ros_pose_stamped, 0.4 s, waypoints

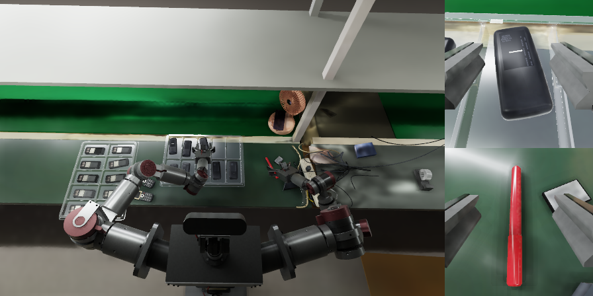R 460 -311 51, 65 27 -72, 39 -92 1, 61. L 594 84 41, 81 3 -58, 4 -100 0, 56. Camera -163 -8 1319, 50 -1 -87, 1 -100 2
right_pose: {position: {x: 0.4605, y: -0.3111, z: 0.0508}, orientation: {x: -0.908, y: -0.184, z: -0.370, w: 0.072}}
right_gripper: {position: 0.0610}
left_pose: {position: {x: 0.5940, y: 0.0837, z: 0.0410}, orientation: {x: -0.889, y: -0.019, z: -0.458, w: 0.009}}
left_gripper: {position: 0.0564}

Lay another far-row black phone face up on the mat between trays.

right_pose: {position: {x: 0.4606, y: -0.3111, z: 0.0509}, orientation: {x: -0.908, y: -0.184, z: -0.370, w: 0.071}}
right_gripper: {position: 0.0625}
left_pose: {position: {x: 0.6099, y: 0.0850, z: 0.0330}, orientation: {x: -0.889, y: -0.018, z: -0.458, w: 0.009}}
left_gripper: {position: 0.0515}
